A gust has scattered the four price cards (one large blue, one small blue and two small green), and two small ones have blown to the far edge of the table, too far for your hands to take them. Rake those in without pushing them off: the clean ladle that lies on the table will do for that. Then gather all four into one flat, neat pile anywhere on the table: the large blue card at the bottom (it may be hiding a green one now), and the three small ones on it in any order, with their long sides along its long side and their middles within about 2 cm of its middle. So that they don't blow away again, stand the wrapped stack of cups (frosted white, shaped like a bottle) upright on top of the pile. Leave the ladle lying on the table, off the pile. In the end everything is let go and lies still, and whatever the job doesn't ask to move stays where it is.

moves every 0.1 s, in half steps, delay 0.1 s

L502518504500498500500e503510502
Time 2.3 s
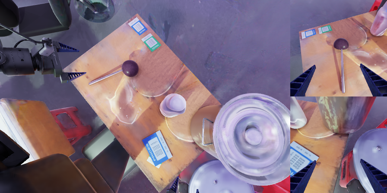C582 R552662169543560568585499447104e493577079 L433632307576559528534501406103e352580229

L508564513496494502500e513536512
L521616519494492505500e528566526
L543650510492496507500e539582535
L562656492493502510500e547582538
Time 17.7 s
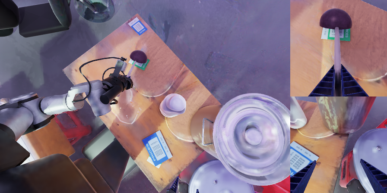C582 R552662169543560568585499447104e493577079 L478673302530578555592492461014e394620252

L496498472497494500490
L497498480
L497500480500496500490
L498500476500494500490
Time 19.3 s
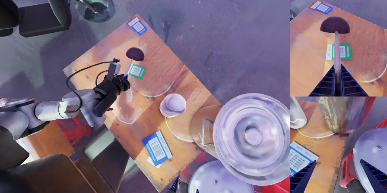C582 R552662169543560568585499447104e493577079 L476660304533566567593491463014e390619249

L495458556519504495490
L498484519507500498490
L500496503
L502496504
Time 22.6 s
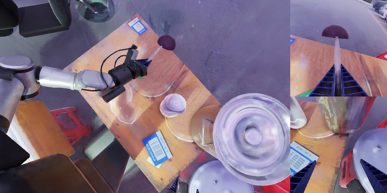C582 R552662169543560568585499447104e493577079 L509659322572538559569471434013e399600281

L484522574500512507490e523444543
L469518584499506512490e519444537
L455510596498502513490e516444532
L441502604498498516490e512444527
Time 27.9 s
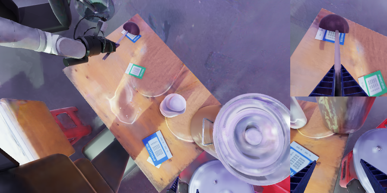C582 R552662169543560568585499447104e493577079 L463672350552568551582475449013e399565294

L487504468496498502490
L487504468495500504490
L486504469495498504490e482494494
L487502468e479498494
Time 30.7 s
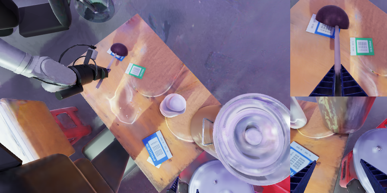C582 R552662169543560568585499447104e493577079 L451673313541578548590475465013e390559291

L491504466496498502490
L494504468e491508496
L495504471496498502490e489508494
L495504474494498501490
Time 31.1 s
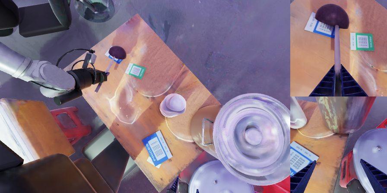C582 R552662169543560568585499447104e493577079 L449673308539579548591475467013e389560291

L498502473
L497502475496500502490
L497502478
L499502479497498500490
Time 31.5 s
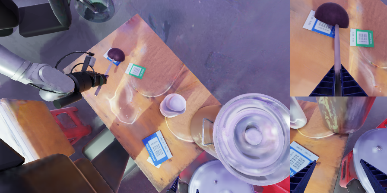C582 R552662169543560568585499447104e493577079 L448673304538580547592475468012e388560291

L497502480
L497504480
L498504483
L498502483496500502490
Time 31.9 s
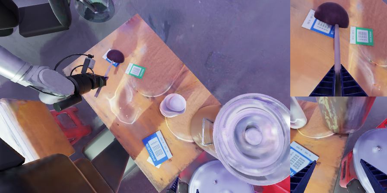C582 R552662169543560568585499447104e493577079 L448673302537580547592475470012e389561291

L498502483
L498502486
L500502487
L498502486
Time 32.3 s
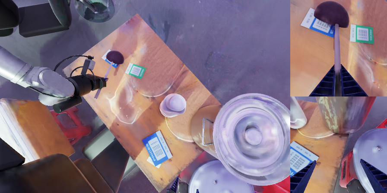C582 R552662169543560568585499447104e493577079 L448673300536581546592476470012e389561291

L498502486496500499490
L498502486
L498502486
L498502486
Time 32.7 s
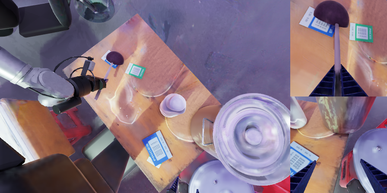C582 R552662169543560568585499447104e493577079 L448673298536581545592475471012e389562291

L498502486
L498502486
L498502486497500500490
L498502489
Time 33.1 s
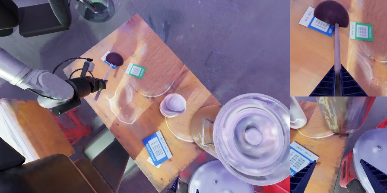C582 R552662169543560568585499447104e493577079 L447673297536581545592475471012e388562290

L499502492
L500502493
L500502493
L499502494
L500502497
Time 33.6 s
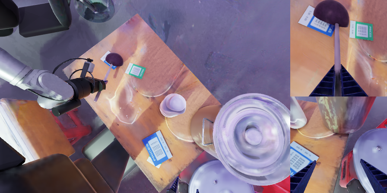C582 R552662169543560568585499447104e493577079 L447673296536582545593475472012e388562290

hold
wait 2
L496502509501502498490
L491504521503506500490
L486502532504508501490
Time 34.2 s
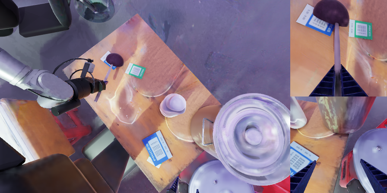C582 R552662169543560568585499447104e493577079 L447674296537582544592474470012e388562290

L485502534504506498490
L485502534504506498490
L485504534504508501490
L486502535506506499490
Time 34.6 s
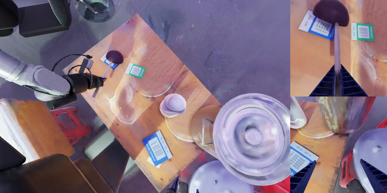C582 R552662169543560568585499447104e493577079 L445675302541581543590474464012e386559289

L488500529504504498490
L487502528504506498490
L487502530504506498490
L485504534506506499490
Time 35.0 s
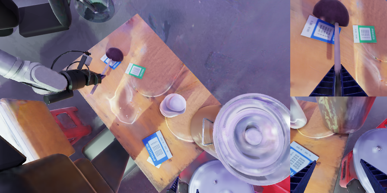C582 R552662169543560568585499447104e493577079 L443676306544579542587473460012e385558289

L486504535506508499490
L485504534506508499490
L483502535507506498490
L485502534507506498490
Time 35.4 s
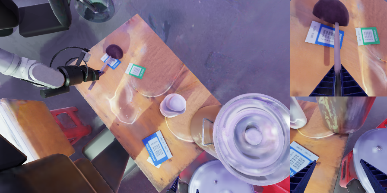C582 R552662169543560568585499447104e493577079 L440677311548578541585472454012e384558288

L489502527504506498490
L491502526504506498490
L488504529504506498490
L489506532504506498490
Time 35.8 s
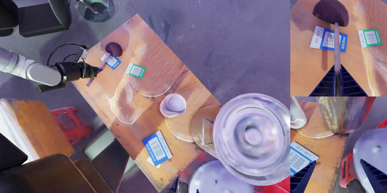C582 R552662169543560568585499447104e493577079 L438678316551576541582472450012e383559288

L487506533507506498490
L487506530507508498490
L487506530507508498490
L487506533505506496490
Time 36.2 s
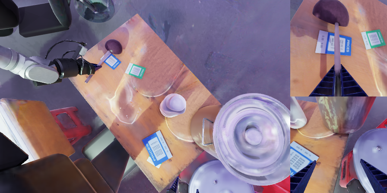C582 R552662169543560568585499447104e493577079 L436679321555574540578472445012e383561288

L491504526504504498490
L489502527506506499490
L492504527505508496490
L489506532506506495490
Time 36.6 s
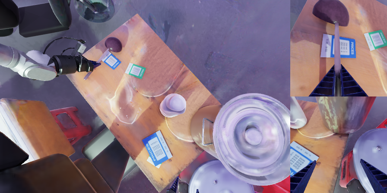C582 R552662169543560568585499447104e493577079 L434681326558572539575471441012e383564288

L486506532506506495490
L486506532507506498490
L486506532507508498490
L490506530505508496490
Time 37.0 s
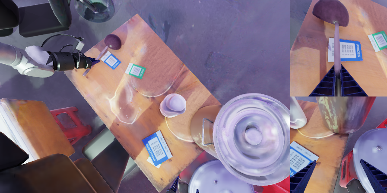C582 R552662169543560568585499447104e493577079 L432683331562569538572471436012e384568288

L492504524504504498490
L493502525505504496490
L494504528506508495490
L490506533506508495490
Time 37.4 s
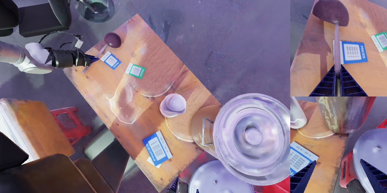C582 R552662169543560568585499447104e493577079 L430684335565566537568471433012e386574288

L490506533505506496490
L489506532507508498490
L489506532508508496490
L489506532506506495490
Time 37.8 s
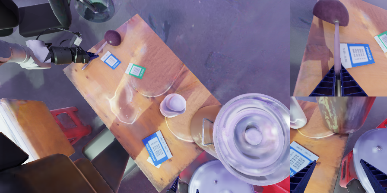C582 R552662169543560568585499447104e493577079 L429686341569563536564470429012e389582287

L490502523504506498490
L492498514504504501515
L497498508502500501515
L502498501500500500512
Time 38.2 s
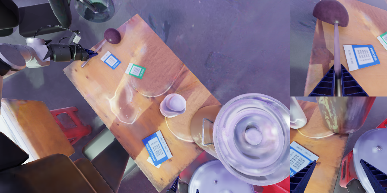C582 R552662169543560568585499447104e493577079 L427687344571561535561471426019e391589285

hold
L499496502
L498496503
hold
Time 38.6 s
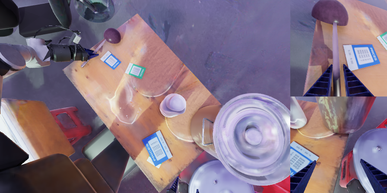C582 R552662169543560568585499447104e493577079 L427687344571561535561471426026e391587285

L492464494
L485428486
L508430483498506509540
L535456474495514516540
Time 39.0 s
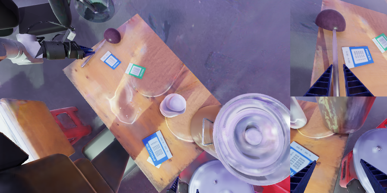C582 R552662169543560568585499447104e493577079 L425678343570562535561473425033e387576287

L551460473495518516540
L543458477495516519538
L543458477497516520526
L544458478497518520510
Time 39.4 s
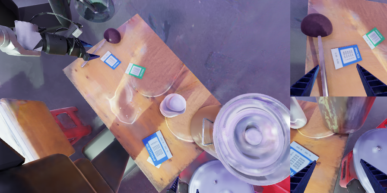C582 R552662169543560568585499447104e493577079 L432670338563573525556480419092e387559290

L530474487500510510500
L511488498
L497502498
hold
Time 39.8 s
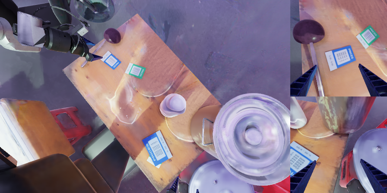C582 R552662169543560568585499447104e493577079 L437665336560577521552483416097e388552290

hold
R499502502e502502501
R496510512498498503500e508510503
R490520523497496508500e517522508
R486526535496496509500e526532512
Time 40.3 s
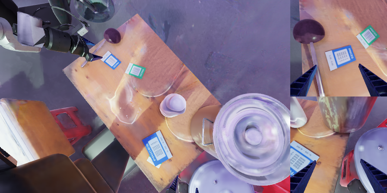C582 R552664171541561568585500448104e494579079 L437665336560577521552483416097e388552290

R479534544493494510500e534540518
R470538555492488511500e542546524
R460540563489484514500e550550530
R453542562485480516500e558550536
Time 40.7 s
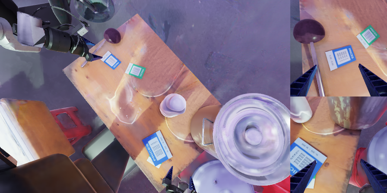C582 R546671180532568566588504453104e501587083 L437665336560577521552483416097e388552290

R443540562482474514500e565548544
R438536556479468511500e568544552
R435532546474464511500e572540557
R440526532471460508500e574532564
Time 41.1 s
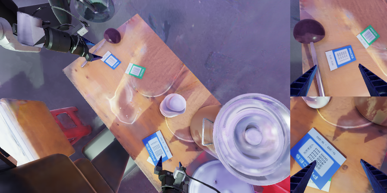C582 R534680192511580559595508471104e514596093 L437665336560577521552483416097e388552290

R447520517469458504500e575524567
R458516499466456499500e572514570
R472510484465456493500e571504572
R489502472463456489500e567496571
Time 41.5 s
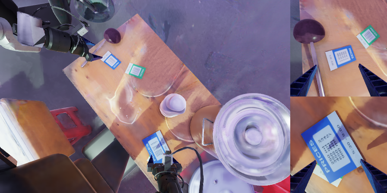C582 R523684193493592538600507499104e529601107 L437665336560577521552483416097e388552290

R502496461461458488500e561490569
R519488459465462486500e553484566
R530484457466464485500e546480558
R540480457468468483500e540478553
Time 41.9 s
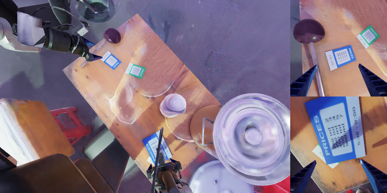C582 R523683184494599509596503528104e541599120 L437665336560577521552483416097e388552290

R541476466472474484500e533478545
R536478472478480486500e525480537
R530482480486486489500e518484526
R520490487490492493500e510490513
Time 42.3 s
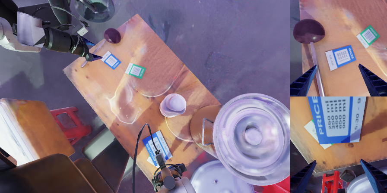C582 R530678177504599490590501544104e547595129 L437665336560577521552483416097e388552290

R509496494e504496505
hold
hold
hold
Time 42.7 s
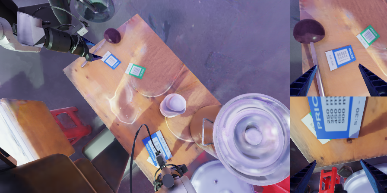C582 R532677176506599487588501547104e549594130 L437665336560577521552483416097e388552290

hold
R502504501501502498477
R503508500501500498477
R501510498500500500486
R501510498e508488509
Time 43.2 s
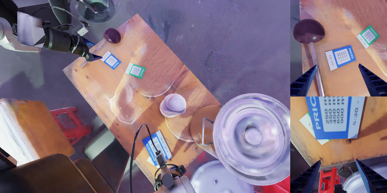C582 R532678176507599488589500546082e549594130 L437665336560577521552483416097e388552290

R500506500e512484511
R504504498
R501508498
R501510498
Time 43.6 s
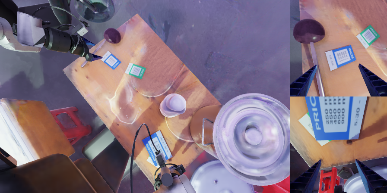C582 R532679176507599487589500546081e550592132 L437665336560577521552483416097e388552290

R501510498
R500508500e507492510
R500508500e509490512
R504508498
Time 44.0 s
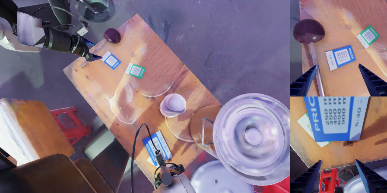C582 R532681176506599488589500546081e550592132 L437665336560577521552483416097e388552290

R502510497
R503510500
R501506498
R498506499498500499500
